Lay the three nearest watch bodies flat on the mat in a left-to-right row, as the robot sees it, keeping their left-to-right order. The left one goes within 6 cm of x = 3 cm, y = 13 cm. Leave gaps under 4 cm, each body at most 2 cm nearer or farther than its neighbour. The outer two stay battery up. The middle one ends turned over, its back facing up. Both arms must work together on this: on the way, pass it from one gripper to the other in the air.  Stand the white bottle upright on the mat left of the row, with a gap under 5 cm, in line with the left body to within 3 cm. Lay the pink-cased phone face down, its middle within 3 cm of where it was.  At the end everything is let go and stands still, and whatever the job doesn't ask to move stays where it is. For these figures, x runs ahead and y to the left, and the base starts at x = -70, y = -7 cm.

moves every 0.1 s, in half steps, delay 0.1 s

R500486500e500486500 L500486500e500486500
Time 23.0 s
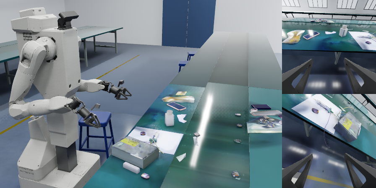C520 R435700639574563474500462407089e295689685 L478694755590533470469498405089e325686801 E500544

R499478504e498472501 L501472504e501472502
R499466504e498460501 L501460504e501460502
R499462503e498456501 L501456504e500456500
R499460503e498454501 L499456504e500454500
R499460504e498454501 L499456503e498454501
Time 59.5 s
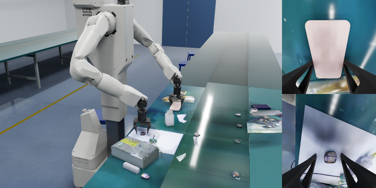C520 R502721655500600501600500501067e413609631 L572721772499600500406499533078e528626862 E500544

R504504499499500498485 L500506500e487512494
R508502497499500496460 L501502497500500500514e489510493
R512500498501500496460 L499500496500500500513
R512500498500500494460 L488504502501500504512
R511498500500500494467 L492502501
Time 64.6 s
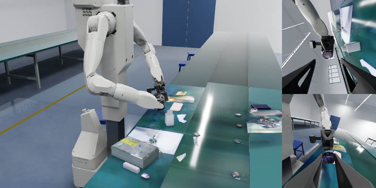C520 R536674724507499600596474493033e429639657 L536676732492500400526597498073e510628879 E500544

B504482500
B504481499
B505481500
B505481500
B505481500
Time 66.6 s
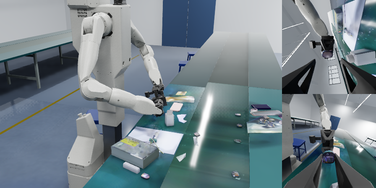C520 R531674701507499600596474493033e425639635 L531676708492500400526597498073e506628856 E500544

B505481500
B504481500
B504481500
B504481500
B505481500
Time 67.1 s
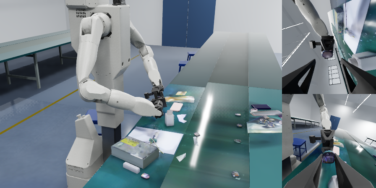C520 R530674695507499600596474493033e424639629 L530676702492500400526597498073e505628850 E500544

B505481500
B505480500
B505480500
B504480500
B504481500
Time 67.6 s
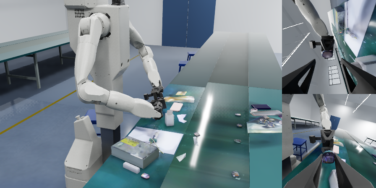C520 R529674689507499600596474493033e423639623 L529676696492500400526597498073e504628844 E500544

B504481500
B505481500
B505481500
B505481500
B505480500
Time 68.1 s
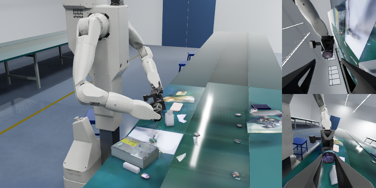C520 R528674683507499600596474493033e422639617 L528676691492500400526597498073e503628838 E500544

B505481500
B505480500
B504481500
B504481500
B504481500
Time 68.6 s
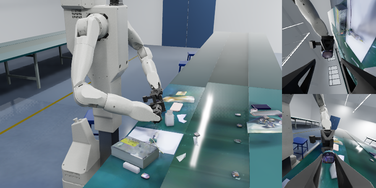C520 R527674677507499600596474493033e421639611 L527676685492500400526597498073e502628832 E500544

B505481500
B504485500
B503490500
B502495500
hold
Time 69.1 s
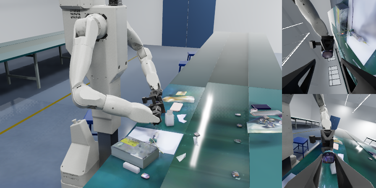C520 R526674672507499600596474493033e420639607 L526676680492500400526597498073e501628828 E500544

hold
hold
L500494481
L499490462502498499500
L499488449
L497488450
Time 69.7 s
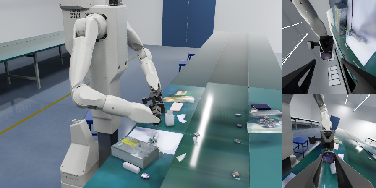C520 R526674672507499600596474493033e420639606 L526676675493502400526597500073e501630825 E500544

L498490465
L501496478
L500498489
L502500493
L502500495500500500460
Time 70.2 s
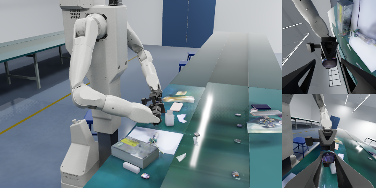C520 R526674672507499600596474493033e420639606 L525674670492500400526597498073e502632821 E500544

L501500497500500500460
L502500499500500500460
L500498500500500500460
L500498500500500500460
L500498500500500500460
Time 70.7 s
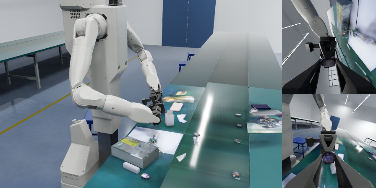C520 R526673672507499600596474493033e420639606 L526675670493501400526597499042e502632821 E500544

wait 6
R500498500500500500515
R500498500500500500515
R500498500500500500514
hold
hold
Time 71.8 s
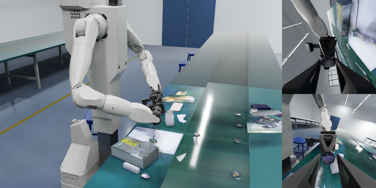C520 R526673672507499600596474493047e420639606 L526675670493501400526597499042e502632821 E500544

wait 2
R497498480
R496498459
R494496424496504501514 L500504517508500499490
R495496400491506503514 L501510534515500499490
R489484377474512511508 L499522545535500498490
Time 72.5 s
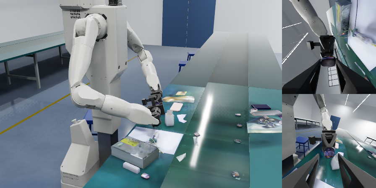C520 R525673662508501600596475493059e418635602 L525675671492505400526597503042e503631822 E500544

R485478374464516517500e449430427 L504542554554498496490
R484478406469512515500 L504522535535500496490
R481482405469512515500 L502512529533502497490
R483498447479506512500 L500514517525500498490
R480490426473510514500 L495514523533502497490
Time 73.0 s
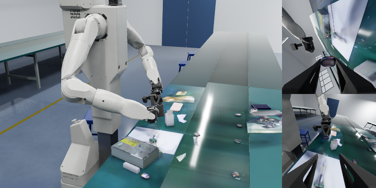C520 R522670638517527595598484487060e410622588 L526684680493539408528589536042e505624829 E500544

R490490440480508509500 L498512518523500498490
R483490410471512514500 L502522531535502496490
R480494382459516521500 L501534538547500496490
R476496360451520524500 L501536544557502495490
R477492349450520522500e470420457 L499530539556502495490
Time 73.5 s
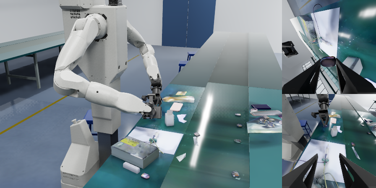C520 R518670616521555581597494478060e404609579 L526693689495571430530568567042e508622828 E500544

R477494356450520522500e476432468 L501532540556502495490e515512469
R476498366453520523500 L499532534556502495490e513520459
R470508371454518525500 L491532529554502498490
R476504364453520523500 L489536529554502498490
R484516364454520520500 L499534528554502496490
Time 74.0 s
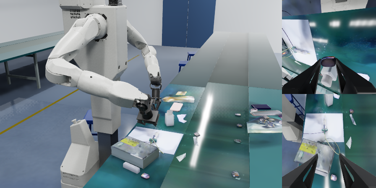C520 R512672582517587547593502463060e401596572 L526703702498597476532523592042e513625820 E500544

R485536367456518520500 L504532524553502494490
R486570388464516517500 L499530509531502498490
R491592414473514514500 L497532497508500499490
R494608428477512512500 L498526501
R494610430477512512500 L502524512
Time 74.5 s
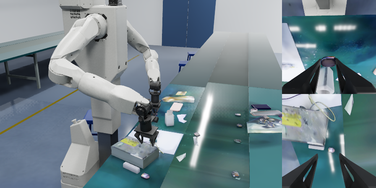C520 R507690553507599514587501451060e406599573 L526710704500600498533501594042e515630810 E500544

R499598437478512510500e544566533 L500516506
R502586444480510509500e545562533 L497510503
R505570471489506504500 L496506501
R505554490 L496504501
R506532500 L494502502
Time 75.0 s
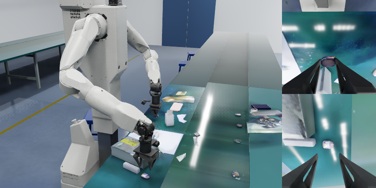C520 R506710542500600500584500445060e414611579 L527712706500600499532500595042e515630810 E500544

R506518498 L495502504
R505508496 L497502503
R503504497 L496502501
hold
R505500502
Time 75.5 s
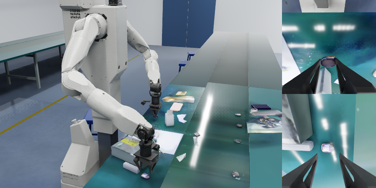C520 R506713541501600500583499445060e415613580 L526713706500600500533500595042e515630810 E500544

R504500501
hold
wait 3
R499510503500502500500
R497522503500504500500
R496524506
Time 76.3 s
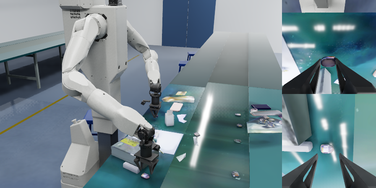C520 R507715541502600500583499444060e416614581 L526713706500600500533500595042e515630810 E500544

R494520506
R497512503
R496506499498502501500
R498504501
hold
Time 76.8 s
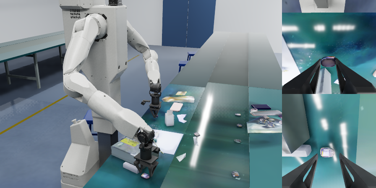C520 R507717541501600499582498443060e417616582 L526713706500600500533500595042e515630810 E500544

hold
hold
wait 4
R496500501 L499512496
R494504502500502500500 L497526492
R496508501 L496536495
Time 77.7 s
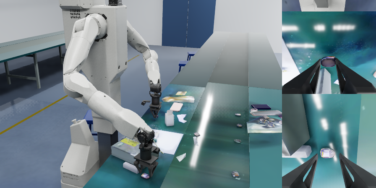C520 R506718542501600499582499443060e417616583 L527715706501600500532500595042e514630810 E500544

R498512501 L492534490
R503512501 L495522493
R503510503 L499514496
R503506503 L499506498
R504502501 L499504496
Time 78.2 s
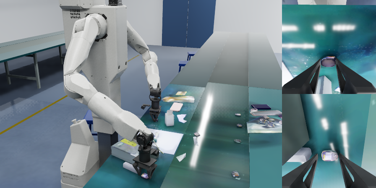C520 R505721542500600499581499442060e417617583 L527721705501600500532500595042e513632807 E500544

R504502501502500499460 L497502499500502500514
R504502501502500499460 L499500498500502500508
R506500500499500498460 L499498498500500500507
R506500500499498496460 L496498495
R506500500499498496460 L496498495
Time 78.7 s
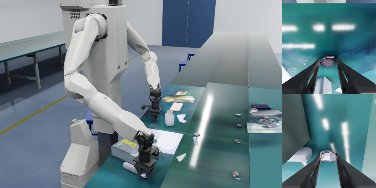C520 R505722542499600501581501442042e418617584 L527721706501600501533499594048e513632807 E500544

R508500499499500496460 L496498495
R506498500 L497498497
R508498499
R506476500 L501478502
R503452501 L500456500
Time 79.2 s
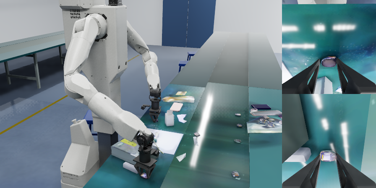C520 R506721542502600499582498442042e417616582 L526721705501600500533499594048e514632807 E500544

R497416503 L510422492499494503521
R490390489 L523400488498488501521
R492382501499496503490 L561384474498472501513
R491388518499492503490 L576378458494458502500
R499420575501474504490 L589394445493452505500
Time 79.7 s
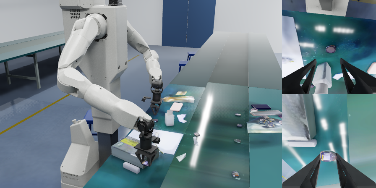C520 R508698544503600499583497445042e410607577 L531699701496600499514501599068e517630806 E500544

R500452614502458506490 L589410441495452504500
R502474644502450506490 L582440433494446508500
R503478647501450504490 L583462435494440508500
R506478638501452502490e494512508 L587484435494438508500
R507480633501452504490e503522514 L591492434495438510500e523498428
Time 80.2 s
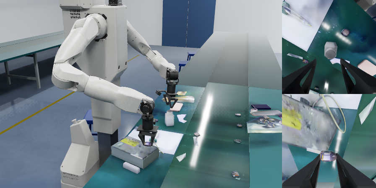C520 R510690575502600499598498481042e406603575 L554686687493599492465505593068e523630793 E500544

R509490639501454504490 L592496431493438511500e524496424
R506500649501452504490 L600490429493436509500
R513494646503452501490 L597500432494436506500
R518490640501452502490 L583516435494438508500
R521488637500452500490 L575548435495446510500
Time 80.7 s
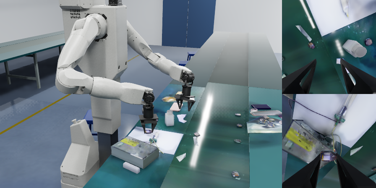C520 R512691609501600499598499522042e411611580 L577688672493598482419505559068e525631773 E500544

R522488641500452500490 L576570433493450511500
R518490640501452502490 L570586441495454510500
R520490639501452502490 L557588446497456510500
R521494639500452500490 L533568456498472507500
R521498637500452500490 L515546465497486503500
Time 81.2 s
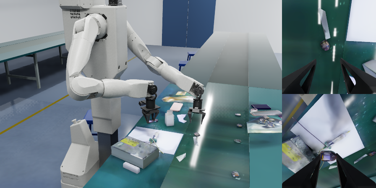C520 R516691644501600500580499560042e423623589 L593710660495597477403500524068e522632751 E500544

R520514635500454500490 L504522475
R519526631498454501490 L505514485
R519544625498456501490 L504506492
R517556619498460501490 L508500497
R518558606498464501490 L508494497
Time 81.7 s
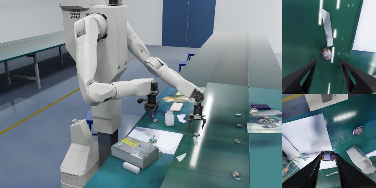C520 R519701677501600501550498587042e437635604 L591715656494597475403500523068e521631742 E500544

R517554596496466501490 L508492499
R515544560496478501490e544514542 L509490501
R513538530497488499490e528506526 L508490499
R509526497 L506492500
R506522481494500500490 L506492498
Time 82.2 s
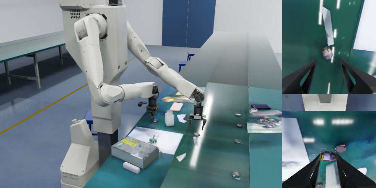C520 R522712693502600502533497594042e446640615 L592714656494597475403500523068e521631742 E500544

R500512487 L504494501
R498508488
R499502490
R499500492
R499500490
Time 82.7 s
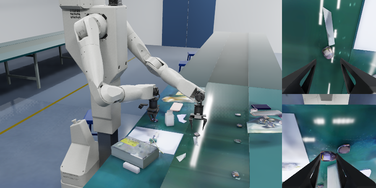C520 R522714692502600502533498594042e446640615 L593714656494597475403500523068e521631742 E500544

R499500490
R499500492
R500500494
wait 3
L499504496500488500500
L496508495501474502500
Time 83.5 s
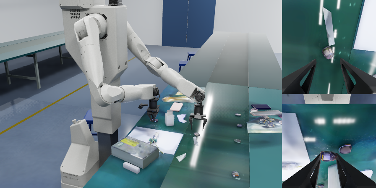C520 R522714691501600501533499594042e446640615 L594714656495597475402501520068e520631742 E500544

L494512494501464502500
L481518490501462502500
L476522485501462502500
L478520485499462503500
L483526487499474503500
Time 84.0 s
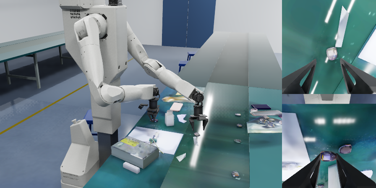C520 R522714691501600500533499594042e446641615 L594716656505597475401501485068e516634740 E500544

L486532486501488502500
R497510499 L490528489
R498522494 L492516490
R494530496 L499504492498500501485
R493530498 L501504497500500500485
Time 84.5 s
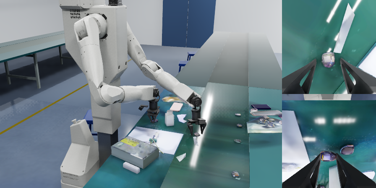C520 R522718690501600500533500594042e446641615 L593722654506597475402501480062e513634735 E500544

R496520501 L499504498500500500460
R499512504 L495502498501500502460
R502506506 L495502498501500502461
R500506506 L493500498501500502468
R498502505500500500514 L493476498500500500467
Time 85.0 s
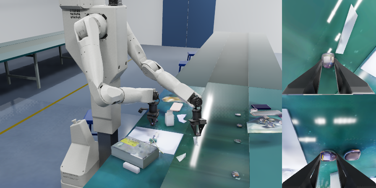C520 R522721689501600500533500594042e445641616 L594722654506597475402501480034e513634736 E500544

R499500504500500500507 L497448499500500500467
R499500504501500502506 L497424516
L497418539501504497490
R499480503 L496416584501506497490
R497460499 L490420616503508497490
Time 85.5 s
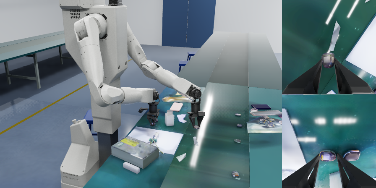C520 R521721690500600499533501594048e445641616 L590703654504596472401499483034e513638748 E500544

R500428494502504499540 L478422635503510497490e491526648
R505406485504506499540 L470414642503512497490e473526641
R510390456505516502529 L450424641501516497490e465522646
R513384434508524506509 L437444635501518497490
R521392422509532507500 L417476631502522499490
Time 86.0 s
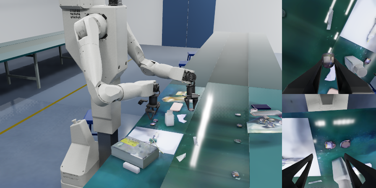C520 R521700685497600504542497591089e445637609 L582685682502596472400500494034e509642778 E500544

R528404424510536509500 L405492633504524501490e435506641
R537434449515544512500e515462459 L393502635504526501490e422504640
R544458468518552515500e520470474 L388508633504526499490e413496639
R556480478518556515500 L380520623503528501490e412488635
R566492483518558515500 L374532618503528501490e407480628
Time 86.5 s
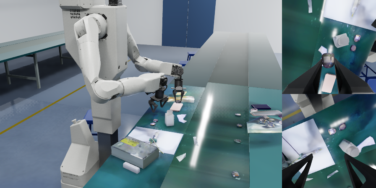C520 R531685672491598520575494565089e447631602 L561685708497596473401501514034e495643805 E500544

R563506510519554517500 L373562591503526501490e401488598
R560514532519550519500e538512535 L370588565503524501490e399494574
R565522558518542515500e549516549 L375606537503522501490e405504544
R573524568514536510500 L383612518501518504490e416510521
R562514561510526505500 L417588506502510506490
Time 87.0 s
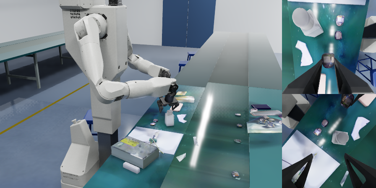C520 R547690678491592537596498528089e453634609 L536703721493597476405501531034e479642820 E500544

R538510554508516506500 L462560501
R516508535506508504500 L504530499
R509510518 L509518501
R503506508 L502512499
R500504506e505492496 L502508499
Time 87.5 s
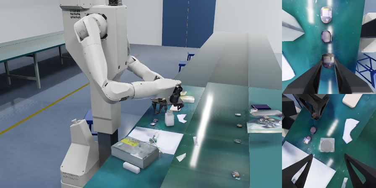C520 R552693685492591541598499521089e459637617 L531713721491597476405499532034e472644820 E500544

R499500504e504492494
hold
R507492495
R505492496
R502494499
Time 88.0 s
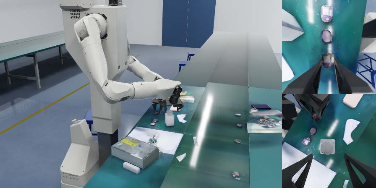C520 R552694686492591541598499521089e459637617 L531713721491597476405499532034e471644820 E500544

R502494499
R502496499
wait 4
L499512496
L500526494
L500530494
